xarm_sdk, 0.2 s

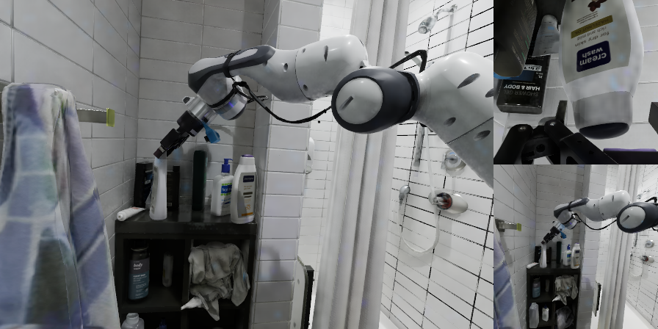R 782 397 205, 29 56 -77, -89 46 0, 81. Camera -21 526 269, 87 -48 -9, -48 -87 8
arm.set_servo_cartesian([782.0, 397.2, 205.4, 179.7, 39.2, -117.7])
arm.set_gripper_position(780)

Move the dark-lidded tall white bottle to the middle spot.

arm.set_servo_cartesian([791.8, 403.0, 204.8, 180.3, 40.2, -119.2])
arm.set_gripper_position(784)
